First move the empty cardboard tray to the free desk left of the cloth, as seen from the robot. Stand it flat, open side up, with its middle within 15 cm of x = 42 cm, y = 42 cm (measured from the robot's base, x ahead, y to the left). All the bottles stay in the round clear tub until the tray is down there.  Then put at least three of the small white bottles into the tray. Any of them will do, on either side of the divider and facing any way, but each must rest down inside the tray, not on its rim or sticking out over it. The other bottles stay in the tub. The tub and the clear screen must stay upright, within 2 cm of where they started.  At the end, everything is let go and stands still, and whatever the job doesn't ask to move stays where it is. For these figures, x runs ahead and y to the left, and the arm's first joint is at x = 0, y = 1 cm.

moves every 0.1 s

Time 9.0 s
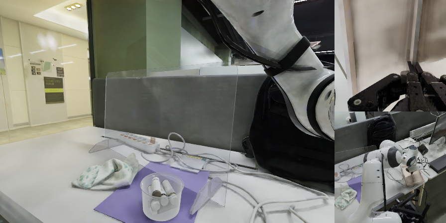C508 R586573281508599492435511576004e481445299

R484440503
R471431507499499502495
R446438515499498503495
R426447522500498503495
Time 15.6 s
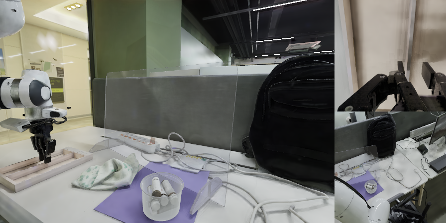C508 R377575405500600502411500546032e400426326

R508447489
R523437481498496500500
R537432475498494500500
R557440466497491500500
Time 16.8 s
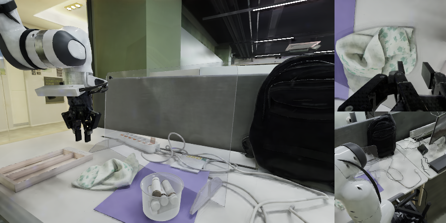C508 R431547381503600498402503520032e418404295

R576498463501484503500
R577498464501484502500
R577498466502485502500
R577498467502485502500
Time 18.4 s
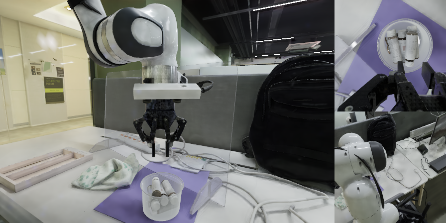C508 R496546352502600500401502489032e431404290

R504503505
R504503505
R503502503
R501501501
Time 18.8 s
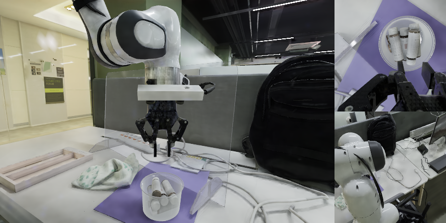C508 R497547353501600500401501488032e432405291

R500500500
hold
hold
hold
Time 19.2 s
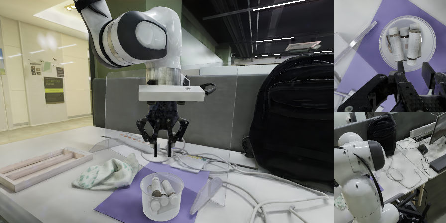C508 R497547353501600500401501488032e433405292

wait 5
R495507497499500500500
R492516495
R489530493497501500500
R488543491496501499500
R493549494497501498500
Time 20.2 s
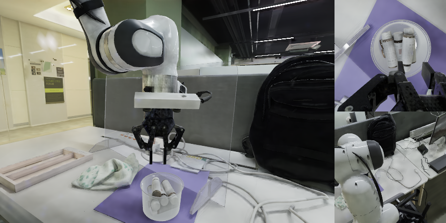C508 R493553351499600497401498487032e434406295

R497551497499501498500
R501543500
R504534500
R506524501
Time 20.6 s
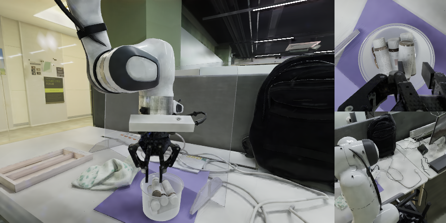C508 R491564350498600495401498489032e437410302

R507517502501500497500
R507511504501500497500
R507508504501500497500
R507506504
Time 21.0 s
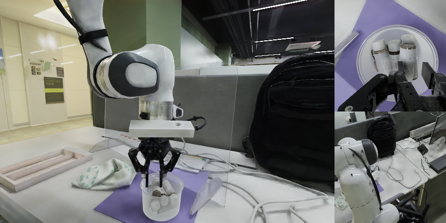C508 R491567350499600495401498489032e438412304

R506505504
R506505503
R506505503
R505505502
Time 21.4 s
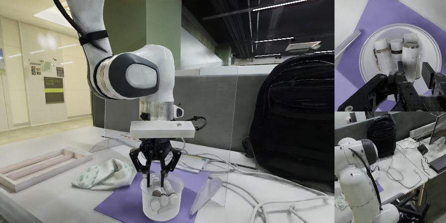C508 R492567350500600496401500488032e439412305

R503504502
R501502501
R500501501
hold
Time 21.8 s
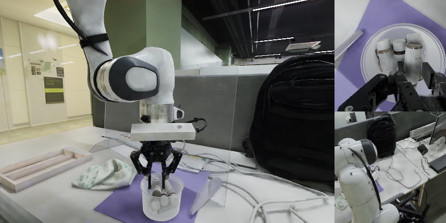C508 R493568350501600496401500488032e439413306

hold
hold
R499499500500500500467
R499499500500500500467
R499499500500500500471
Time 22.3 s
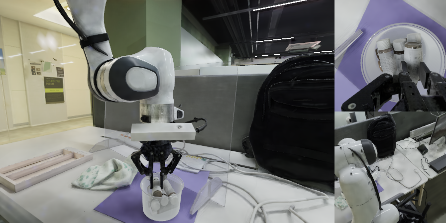C508 R493568351501600496401501488022e439413306

R499499500500500500478
R499499500500500500478
R499499500500500500478
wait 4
R500494500
R500489500
R501477500
R501466499
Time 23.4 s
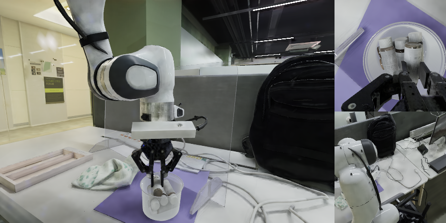C508 R494566351502600497401501488022e438412304

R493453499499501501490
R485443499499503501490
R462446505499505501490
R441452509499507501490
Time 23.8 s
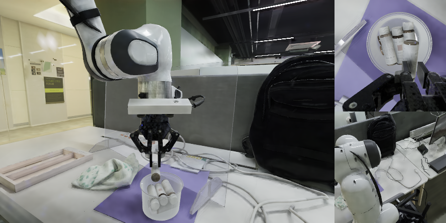C508 R490553356501600498400501491014e432407296

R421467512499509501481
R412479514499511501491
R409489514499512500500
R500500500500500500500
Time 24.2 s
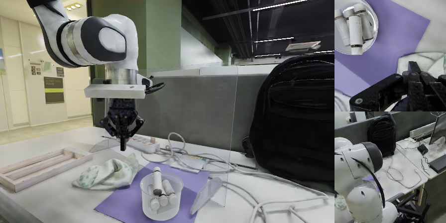C508 R465547364500600499400500501000e425403288

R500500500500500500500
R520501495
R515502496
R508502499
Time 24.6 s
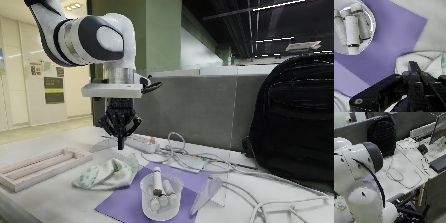C508 R466546363500600499400500502000e424402287

R506502499
R506502499
R513502495501498500534
R520502491503498500534
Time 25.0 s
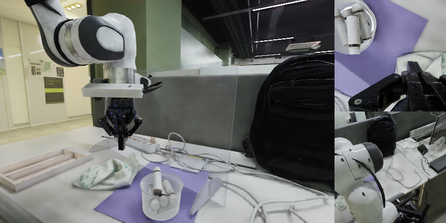C508 R467546363500600500400500501008e425402287

R532503484506498500531
R538503478509497500521
R544505472513496500511
R546506468516495500500
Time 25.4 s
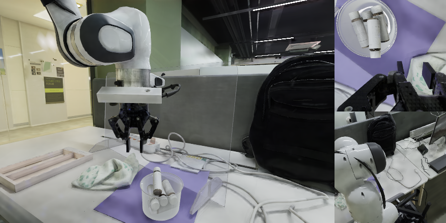C508 R479547359499599510400499498034e427403287

R547511467517494500500
R546514469517494500500
R534513478512495499500
R527524488509495498500
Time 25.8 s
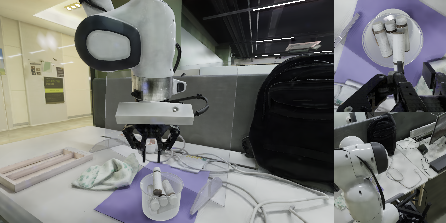C508 R491550350497596527400499495034e430403288

R524534498508495498500
R517540507505496498500
R512544511502497499500
R507539512
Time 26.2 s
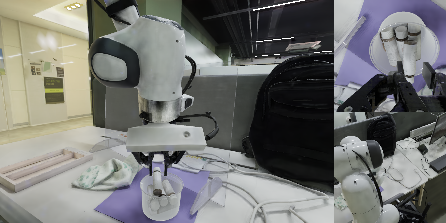C508 R494559350497594533400500492034e435407296

R505531512
R505522510
R505515508
R505508505
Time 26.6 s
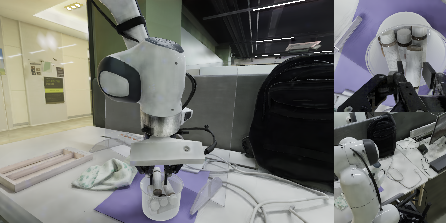C508 R494566353497595532400500491034e439412304

R505504503
R504502502
R504501502
R503501501
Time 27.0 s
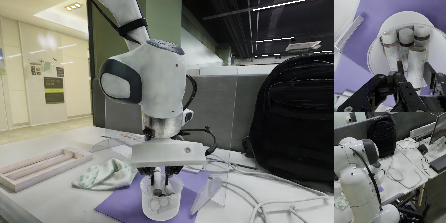C508 R495566353497595532400500491034e440412304

R502501501
hold
hold
hold
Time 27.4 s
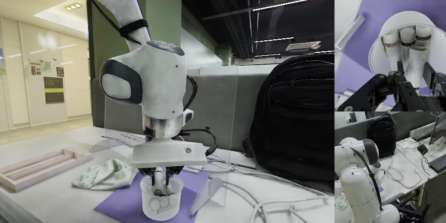C508 R495567353497595532400500491034e440412304

hold
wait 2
R500499500500500500466
R500499500500500500466
R500499500500500500469
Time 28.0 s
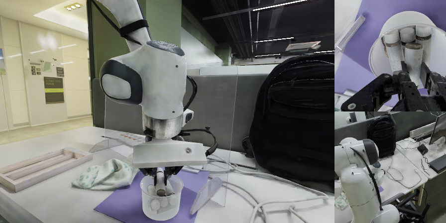C508 R496567353498595532400501491023e440413305

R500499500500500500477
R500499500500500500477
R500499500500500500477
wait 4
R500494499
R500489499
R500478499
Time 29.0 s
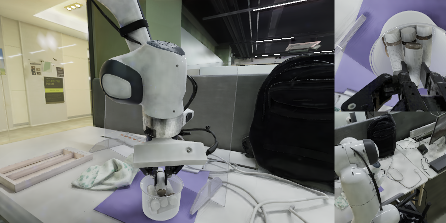C508 R496566353498595532400501490023e440412304

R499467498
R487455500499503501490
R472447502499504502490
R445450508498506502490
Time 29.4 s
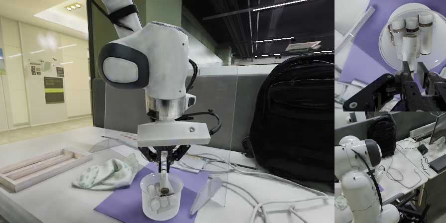C508 R497556355499595530400502492013e435408297

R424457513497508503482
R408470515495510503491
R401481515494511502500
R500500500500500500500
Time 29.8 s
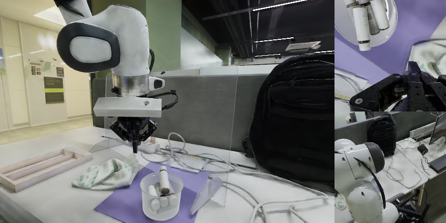C508 R474547363499596526400500499000e426402287

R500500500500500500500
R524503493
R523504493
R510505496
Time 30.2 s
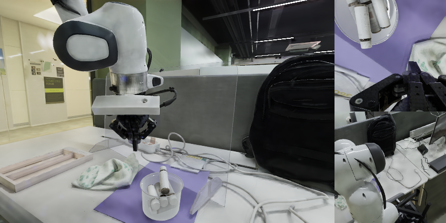C508 R477546363501596528400502499000e425402286

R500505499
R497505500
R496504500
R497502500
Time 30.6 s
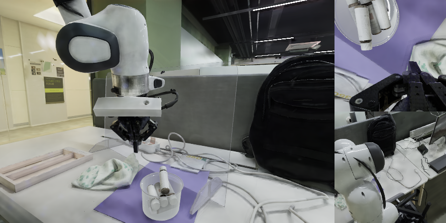C508 R477547362500596527400500499000e426402287

R498501500
hold
hold
hold
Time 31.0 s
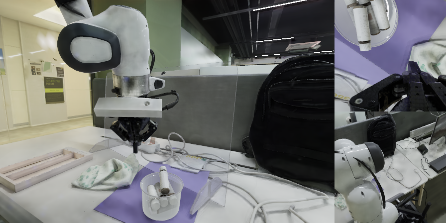C508 R477548362499596527400499499000e426403288

hold
hold
hold
hold
hold
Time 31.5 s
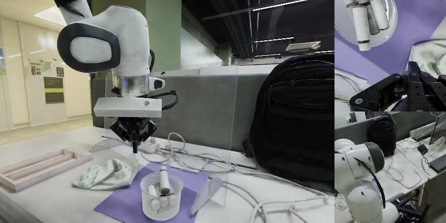C508 R477548362499596527400499498000e426403288

R508499495500500500536
R515499490500499500536
R527499483501498500532
R537499477501496500522
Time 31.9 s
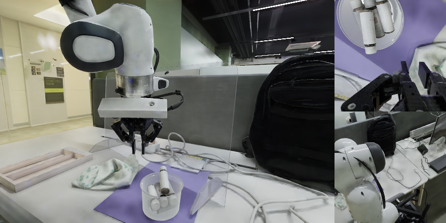C508 R481547360499596527400500497028e427403287

R545503474502495500513
R549507472502495499500
R544521480501495499500
R538534487501495500500
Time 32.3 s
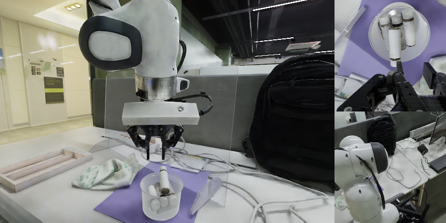C508 R494549352498595530400501493036e431404289

R524543499500496500500
R515549507499497500500
R507544510
R504537511
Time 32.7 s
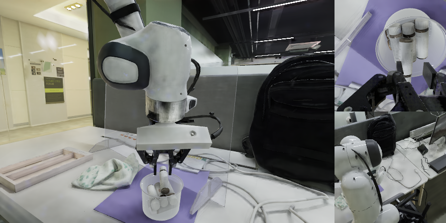C508 R497560353496595531400500490036e437409299

R505527507
R507519504
R508511501
R507506499
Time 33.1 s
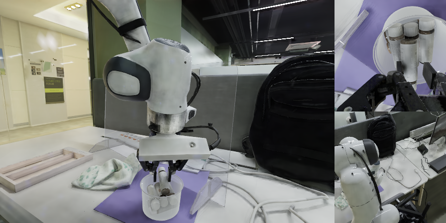C508 R497565355495595530401499489036e440412304

R506504498
R505503497
R505503497
R505503497
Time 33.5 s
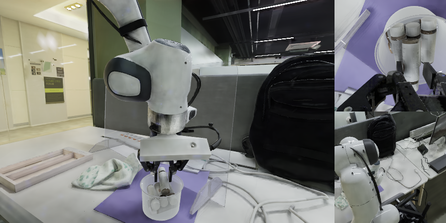C508 R497565355496595530401499489036e440413305

R504503497
R502502498
R501501499
hold
